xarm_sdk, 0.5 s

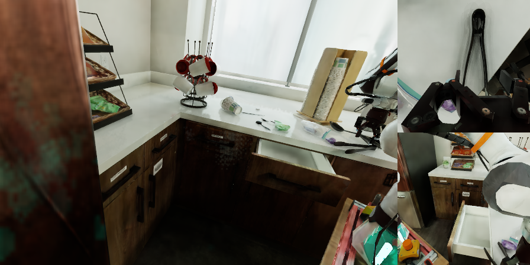R 148 -558 61, 0 2 -100, -83 55 1, 70. Camera 152 653 389, 61 -67 -42, -69 -71 12
arm.set_servo_cartesian([147.8, -558.4, 61.5, 179.2, 0.6, -123.6])
arm.set_gripper_position(676)

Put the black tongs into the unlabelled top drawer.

arm.set_servo_cartesian([150.1, -558.7, 40.2, 179.7, 0.2, -124.0])
arm.set_gripper_position(675)
